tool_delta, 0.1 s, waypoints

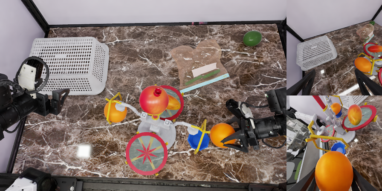R 197 685 166, -88 48 -5, 27 58 77, 65. L -306 559 288, 31 59 74, 92 0 -39, 93. Camera 850, -7 91 41, 100 7 0

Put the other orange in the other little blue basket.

R493488501507501505489 L500500500501500500501
